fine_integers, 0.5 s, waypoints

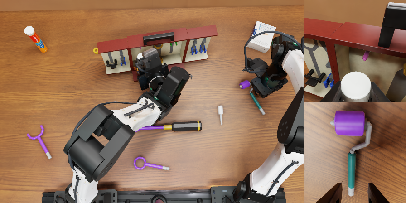R 347 -354 63, -7 -4 -100, 46 -89 0, 31. L 443 58 145, 87 41 -26, 43 -90 1, 28. Camera 31 36 919, 32 -1 -95, -3 -100 0
34729,-35410,6296,30297,7461,-1143,3081,44258,5797,14545,-22461,-5149,-17253,2794

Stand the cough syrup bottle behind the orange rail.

34745,-35414,6305,30308,7468,-1145,3202,47609,6180,14271,-22368,-5181,-17352,0
